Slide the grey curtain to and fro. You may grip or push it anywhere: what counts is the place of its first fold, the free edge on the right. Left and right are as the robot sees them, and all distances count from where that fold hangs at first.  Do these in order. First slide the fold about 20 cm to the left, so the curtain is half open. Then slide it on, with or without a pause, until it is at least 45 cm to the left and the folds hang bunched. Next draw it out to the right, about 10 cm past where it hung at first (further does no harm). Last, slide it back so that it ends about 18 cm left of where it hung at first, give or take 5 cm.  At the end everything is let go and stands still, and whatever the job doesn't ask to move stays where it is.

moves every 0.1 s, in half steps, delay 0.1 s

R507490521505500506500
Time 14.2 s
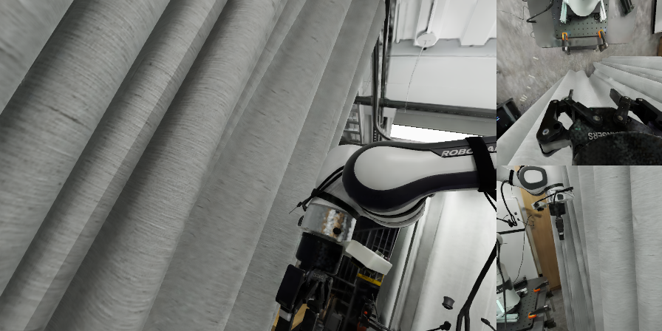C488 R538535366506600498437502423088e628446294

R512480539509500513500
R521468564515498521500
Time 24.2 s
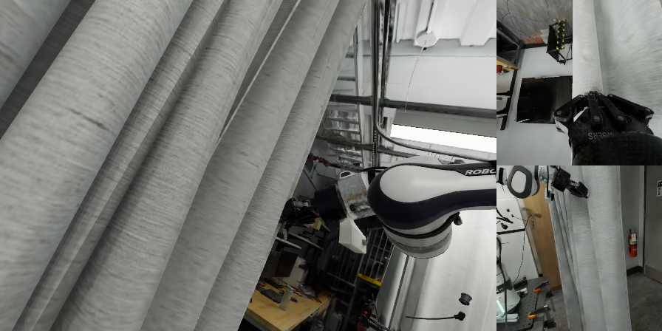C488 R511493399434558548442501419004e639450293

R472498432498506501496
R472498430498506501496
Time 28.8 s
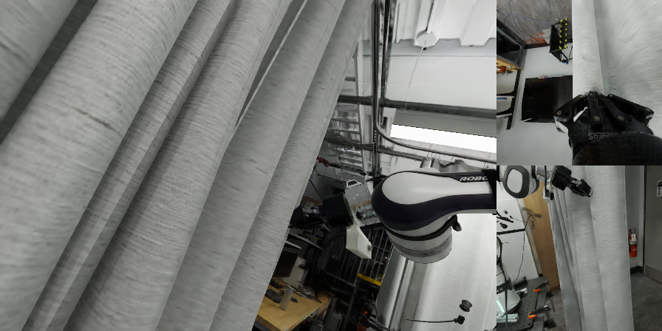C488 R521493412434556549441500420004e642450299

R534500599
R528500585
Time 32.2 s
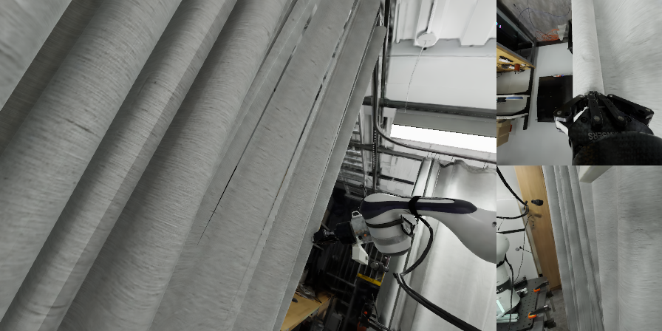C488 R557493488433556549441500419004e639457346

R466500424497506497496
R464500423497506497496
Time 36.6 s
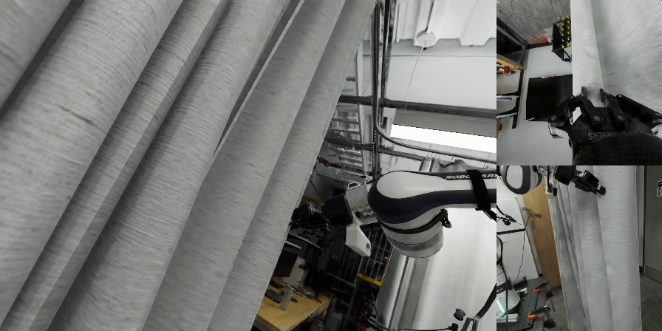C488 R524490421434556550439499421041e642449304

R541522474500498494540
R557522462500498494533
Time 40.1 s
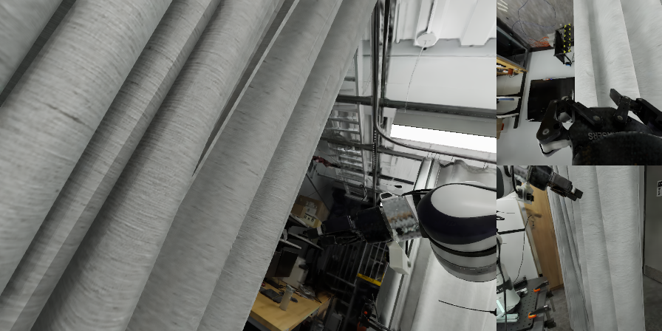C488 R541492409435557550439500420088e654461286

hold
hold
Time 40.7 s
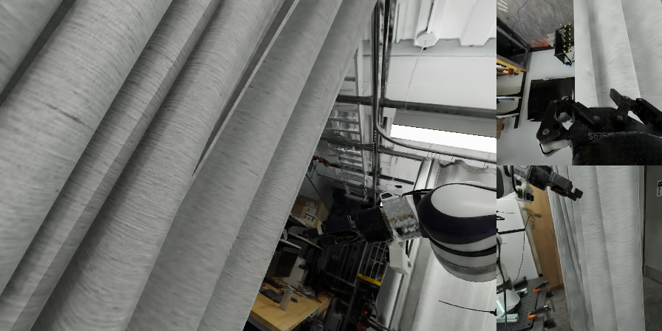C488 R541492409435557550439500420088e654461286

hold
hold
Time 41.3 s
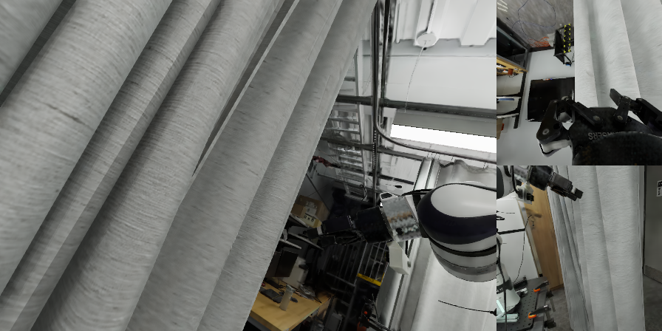C488 R541492409435557550440500420088e654461286

done
